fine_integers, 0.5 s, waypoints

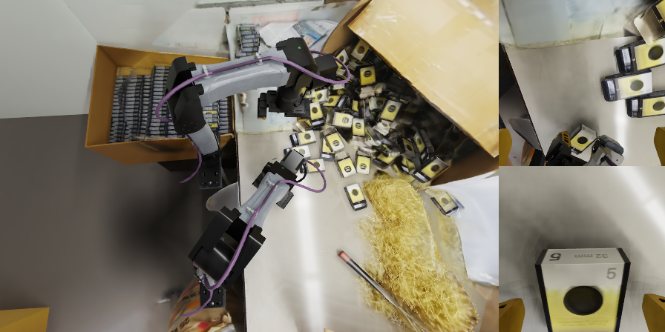R 215 59 23, 0 0 -100, 74 -67 0, 77. L 246 261 193, -1 -1 -100, 99 -10 -1, 93. Camera 130 -54 837, 2 25 -97, 100 -6 0
21485,5908,2322,28682,12723,26,7682,24571,26123,19338,-23298,-21035,163,9264

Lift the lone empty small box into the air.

21580,6018,1625,28633,12701,-150,6656,24568,26134,19338,-23316,-21037,151,9300
